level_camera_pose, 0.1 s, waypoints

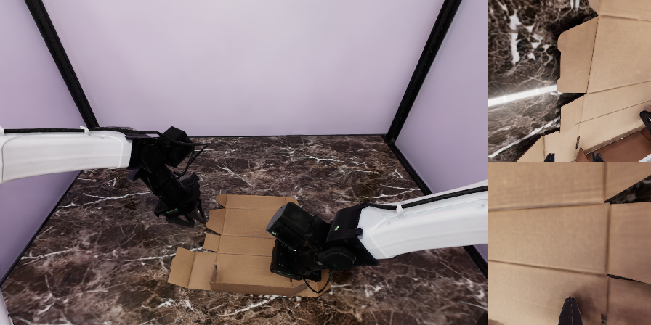R 79 564 290, -30 90 31, 93 34 -10, 0. L -121 505 372, 42 90 -8, 91 -42 1, 26. Camera 580, -1 65 76, 100 1 0
R520641322470590531593534490000 L470626343542590492591458501026

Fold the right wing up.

R519642323469590531593535491000 L470624353562579504579439494026
